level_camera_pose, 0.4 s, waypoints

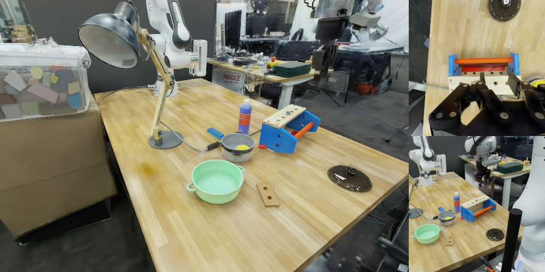R 387 159 671, 7 100 -1, -73 4 -68, 44. Camera 449, 0 50 87, 100 0 0
R597540418507600499427504432044

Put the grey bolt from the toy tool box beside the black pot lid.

R584567437501600500434500425045
